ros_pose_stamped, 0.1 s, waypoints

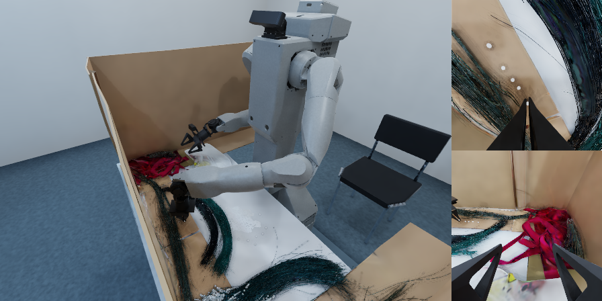R 444 -246 133, 93 1 -37, 1 -100 0, 89. L 640 109 26, -1 -3 -100, -84 55 -1, 4. Camera 850 728 821, -47 -68 -56, -82 57 0
right_pose: {position: {x: 0.4435, y: -0.2464, z: 0.1332}, orientation: {x: -0.829, y: -0.001, z: -0.559, w: 0.003}}
right_gripper: {position: 0.0889}
left_pose: {position: {x: 0.6400, y: 0.1091, z: 0.0260}, orientation: {x: 0.476, y: -0.879, z: 0.011, w: 0.013}}
left_gripper: {position: 0.0038}

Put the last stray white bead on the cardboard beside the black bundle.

right_pose: {position: {x: 0.4434, y: -0.2464, z: 0.1331}, orientation: {x: -0.829, y: -0.001, z: -0.559, w: 0.003}}
right_gripper: {position: 0.0888}
left_pose: {position: {x: 0.6403, y: 0.1118, z: 0.0193}, orientation: {x: 0.479, y: -0.878, z: 0.009, w: 0.007}}
left_gripper: {position: 0.0176}
